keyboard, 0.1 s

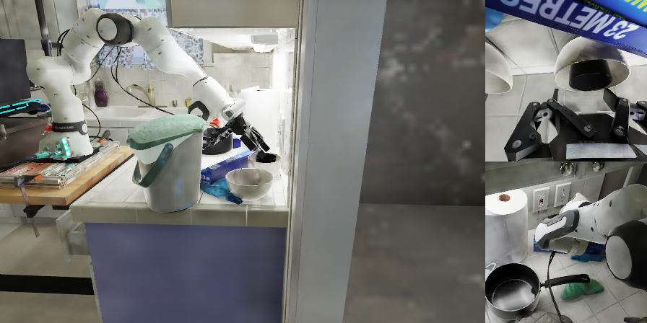R 84 313 1026, 68 71 -18, 24 2 97, 77. Camera 396, 0 32 95, 100 0 0

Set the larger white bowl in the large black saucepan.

> a1 f2 s19 e3 j2 x9
